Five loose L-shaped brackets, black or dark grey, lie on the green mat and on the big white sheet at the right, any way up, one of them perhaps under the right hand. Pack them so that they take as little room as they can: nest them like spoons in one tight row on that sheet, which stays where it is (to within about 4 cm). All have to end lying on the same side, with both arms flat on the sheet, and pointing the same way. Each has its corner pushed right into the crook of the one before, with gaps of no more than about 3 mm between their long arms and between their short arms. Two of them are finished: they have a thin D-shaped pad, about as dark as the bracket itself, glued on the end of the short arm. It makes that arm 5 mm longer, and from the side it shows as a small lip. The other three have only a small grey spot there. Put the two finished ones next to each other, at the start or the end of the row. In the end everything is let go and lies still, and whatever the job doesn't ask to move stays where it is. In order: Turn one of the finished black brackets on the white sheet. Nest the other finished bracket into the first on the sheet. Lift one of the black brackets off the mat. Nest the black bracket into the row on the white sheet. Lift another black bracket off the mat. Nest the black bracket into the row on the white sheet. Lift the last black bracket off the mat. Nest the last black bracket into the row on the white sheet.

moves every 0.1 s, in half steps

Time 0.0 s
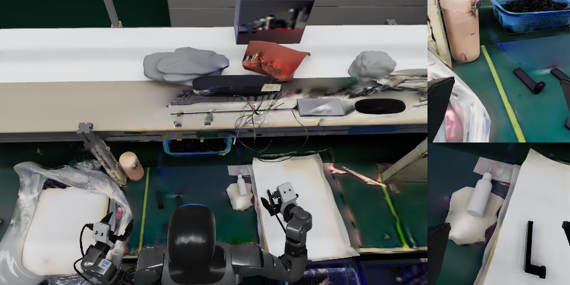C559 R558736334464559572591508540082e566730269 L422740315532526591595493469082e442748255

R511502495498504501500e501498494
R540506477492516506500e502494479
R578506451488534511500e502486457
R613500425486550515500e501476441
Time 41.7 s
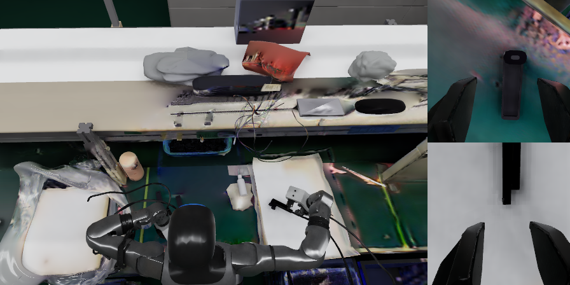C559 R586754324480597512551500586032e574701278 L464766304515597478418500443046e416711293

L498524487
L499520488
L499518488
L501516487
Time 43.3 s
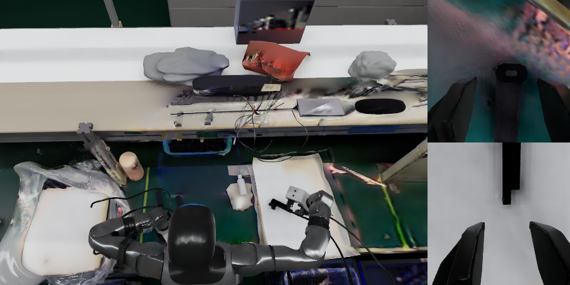C559 R586754324480597512551500586032e574701278 L464775303515597479418500442046e417715293

L500506490
L499504488
L499504488
L499502488
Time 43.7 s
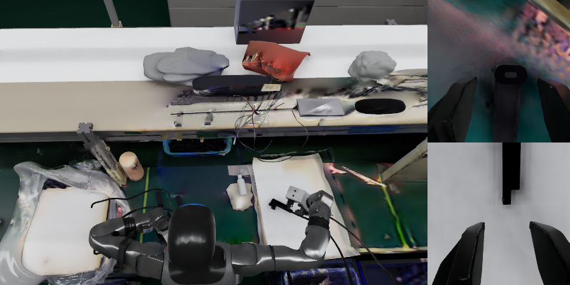C559 R586754324480597512551500586032e574701278 L463775302515596478419499442046e417716293

L502502492
L503500493
L502500496
hold
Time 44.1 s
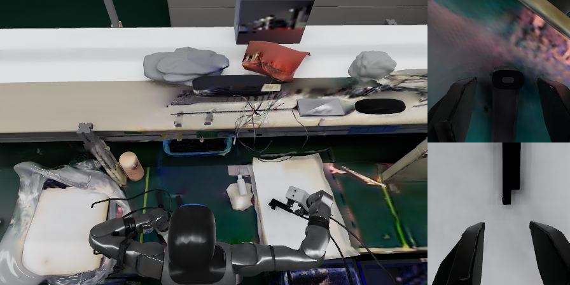C559 R586754324480597512551500586032e574701278 L464775302515596477418499442046e417716293

hold
hold
L500500500500500500460
L500500500500500500460
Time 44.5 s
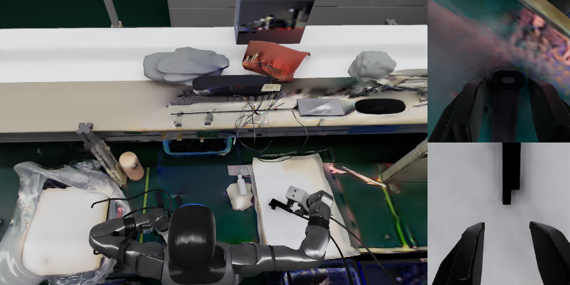C559 R586754324480597512551500586032e574701278 L464775302515596477418499442026e417716293

L500500500500500500468
L500500500500500500481
L500500500500500500481
L500500500500500500481
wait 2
L500492500
L500484500
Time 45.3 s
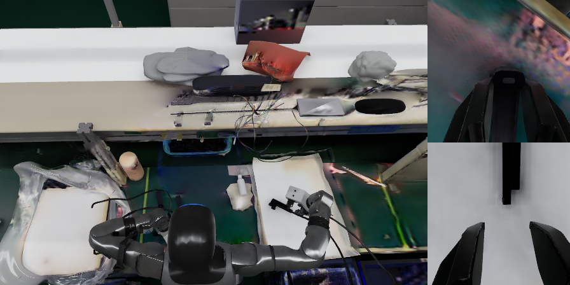C559 R586754324480597512551500586032e574701278 L464775301515596477418499443020e417715293

L500458500
L501436504
L501414502
L504406499
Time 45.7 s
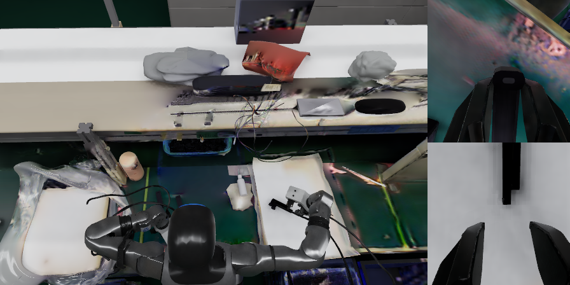C559 R586754324480597512551500586032e574701278 L463764302514597478418499443020e416710292

L503436498
L503470498
L502492499
L499496503
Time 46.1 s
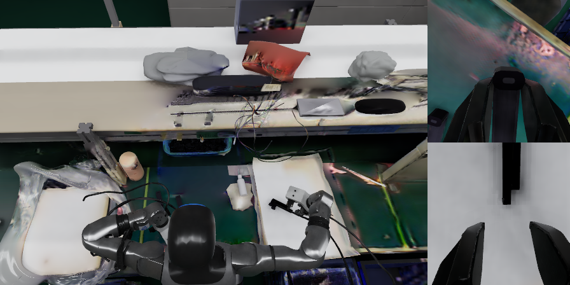C559 R586754324480597512551500586032e574701278 L464758301515596477418499443020e415707292

L499496503
L498496504
L499498503
hold
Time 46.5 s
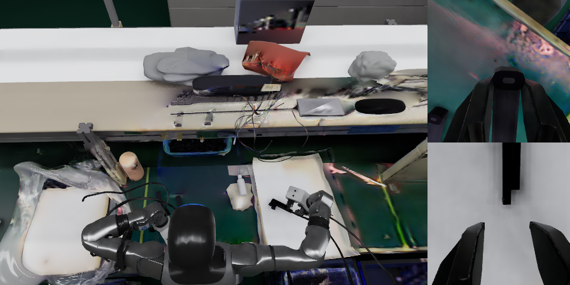C559 R586754324480597512551500586032e574701278 L464758302515596477418499443020e415706292

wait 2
L504500502501500497490e501502502
L516500506502500492490e502506506
L534502511500498483490e505512511
L555502516500496471490e507520517
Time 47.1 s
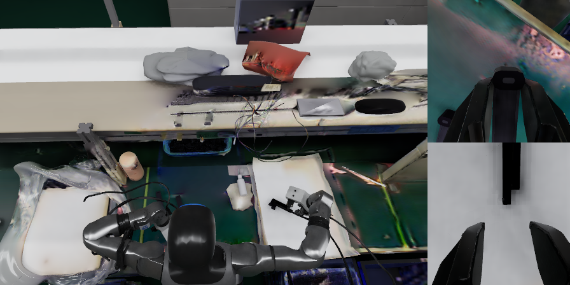C559 R586754324480597512551500586032e574701278 L468758303521595478418505443020e416708293

L570500520498492462490e510526522
L585496524495490455490e514534524
L599488531495486447490e519540528
L611480535495482440490e523544530
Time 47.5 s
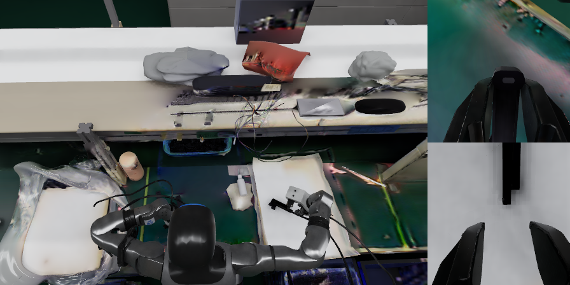C559 R586754324480597512551500586032e574701278 L483757307549585478426526438020e419714298

L618468540493478434490e528548530
L621456545490474429490e534552528
L621444553486468427490e539554524
L616434559483462426490e545556523
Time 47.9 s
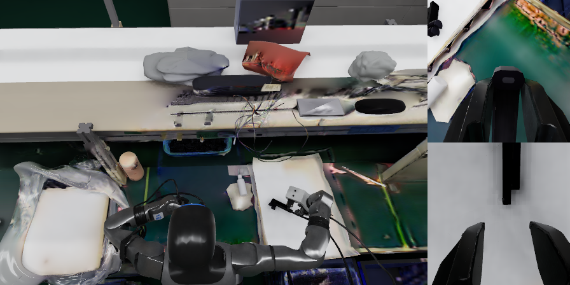C559 R586754324480597512551500586032e574701278 L506749314582555484454548425020e426724303

L605428568479456427490e550556519
L595426575473454426490e553556514
L583426581470450428490e560554510
L564432589465446432490e561550504
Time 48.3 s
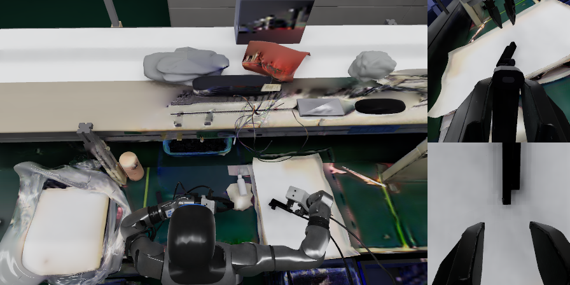C559 R586754324480597512551500586032e574701278 L523737326599513504498544410020e436734305

L549442592461444437490e562546499
L536454594458442442490e564542495
L524470591455442449490e565538492
L515484585454446454490e564532487
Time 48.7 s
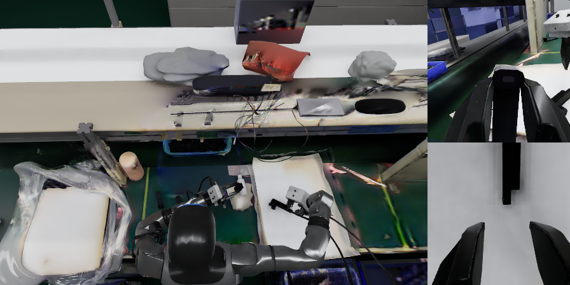C559 R586754324480597512551500586032e574701278 L530731342591486539541513410020e447742304

L506498576454450461490e560526485
L504510565454452469490e557520485
L501518550456458472490e553516485
L500526539458462478490e547512484
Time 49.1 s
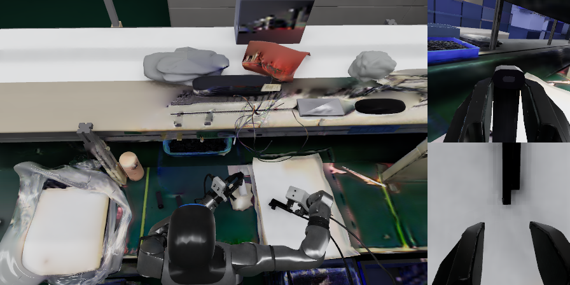C559 R586754324480597512551500586032e574701278 L531734353572486567565480426020e457745302

L500528529463468482490e540510484
L502522518471476486490e535506488
L501518512479482490490e525504490
L502510503488490494490e515502494
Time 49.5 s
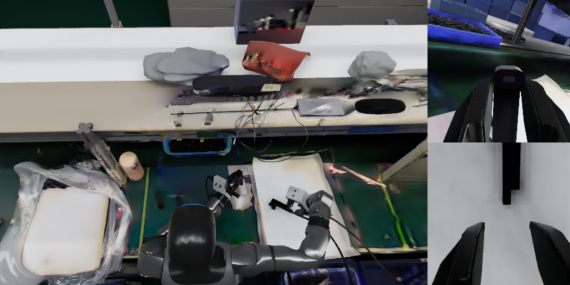C559 R586754324480597512551500586032e574701278 L530739357560494580573463442019e463747300

L503500498495496496490e508500497
L505494494
L509492492
L509490492
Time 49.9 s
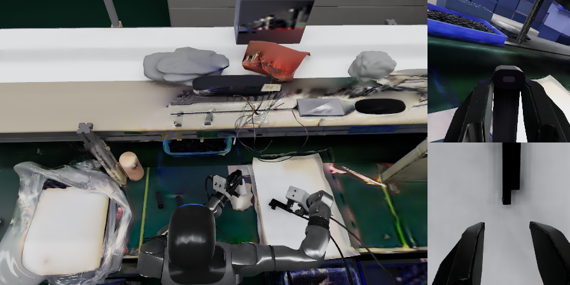C559 R586754324480597512551500586032e574701278 L530739358559496581574462445019e463747299

L509490492
L507492493
L505494494
L504496495
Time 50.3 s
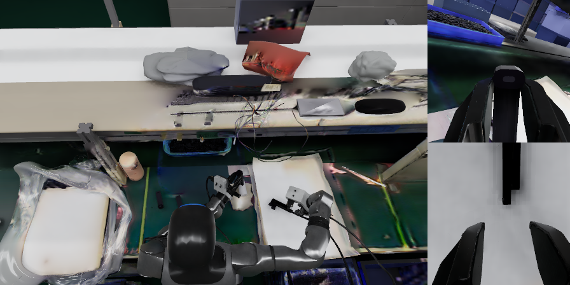C559 R586754324480597512551500586032e574701278 L531738357559495580573461444019e464747299

L502498496
hold
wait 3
R485504510505502507500e502506499
R446508535520506525500e501522494
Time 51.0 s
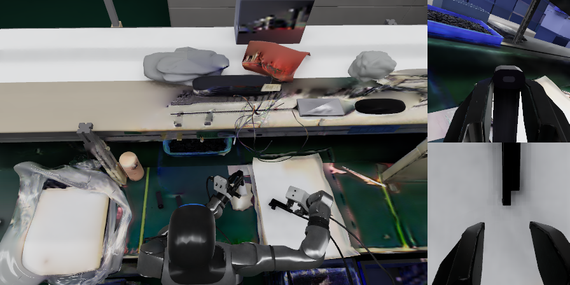C559 R585755325478597513551500586032e574702278 L531738356560495580573461444019e464747299

R396506564537514550500e502542489
R354488588550522572500e500560486
R338462590550528587500e494570485
R343438579545530590500e489572484
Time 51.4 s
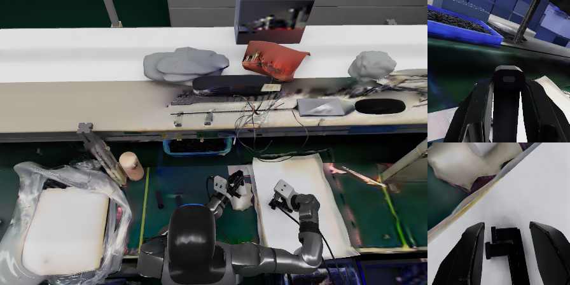C559 R561754337445572542563503578032e573712275 L531738356560495580573461444019e464747299

R362418561536526584500e485566486
R392422538524518571500e485554489
R429440520516510547500e488536494
R465462509509504523500e493516497
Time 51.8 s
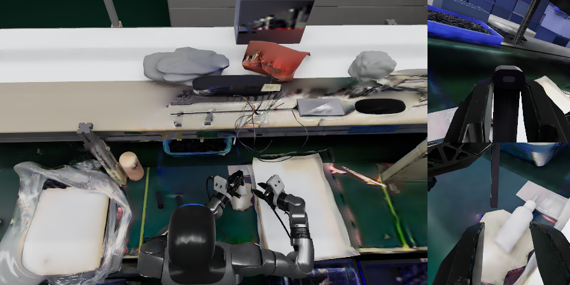C559 R545744344430542557568518571032e571721273 L531738356560495580573461443019e464747299

R483480504504500509500
R492490503
R491492501
R493492500
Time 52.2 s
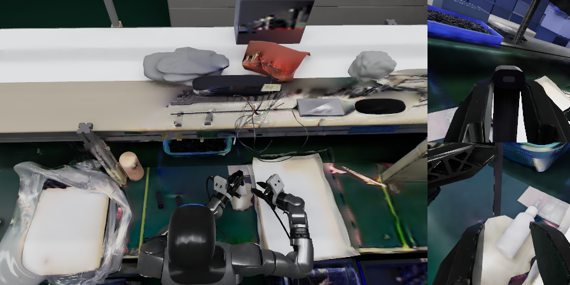C559 R545743344429540558568518571032e571722273 L531738356560495580573461443019e464747299

R493494500
R496494501
R497496499
R497496499
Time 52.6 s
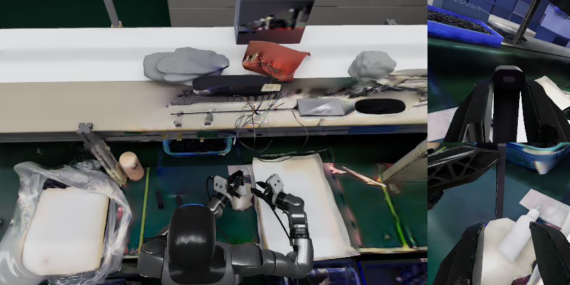C559 R544742344429539558568518571032e570722273 L531738356560495580573461443019e464747299

hold
hold
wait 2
R486520507
R474536511498500501500
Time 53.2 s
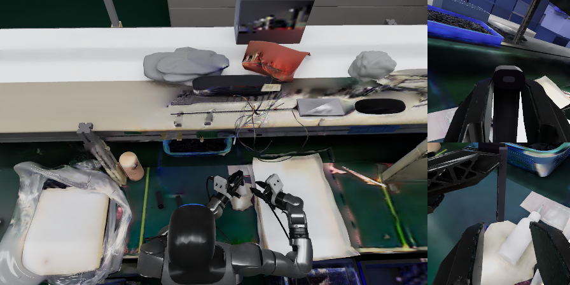C559 R542743345428537558568519571032e570723274 L531738356560495580573461443019e464747299

R467546513496500501500
R475546510
R486532505
R489526505
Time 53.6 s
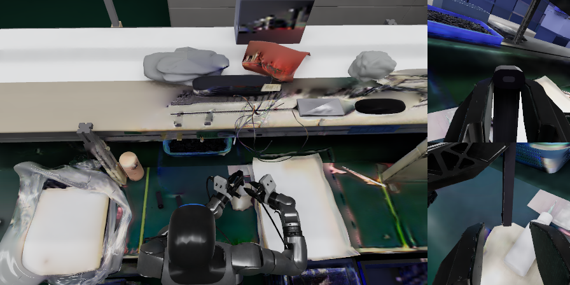C559 R538748347427537558567521571032e568727276 L531738356560495580573461443019e464747299

R488522508
R485520510
R488520508
R490518507
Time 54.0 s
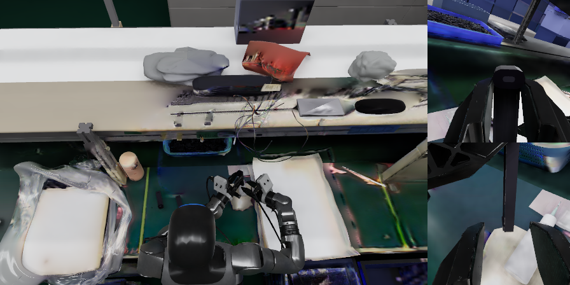C559 R536751348428537558567521571032e567728277 L531738356560495580573461443019e464747299

R490518507
R490516507
R491514504
R494510502
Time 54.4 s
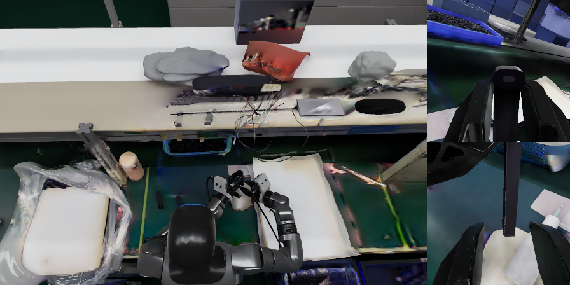C559 R534752349428538558568521570032e566729278 L531738356560495580573461443019e464747299

R497508499
R498506501
R498506501
R497506499
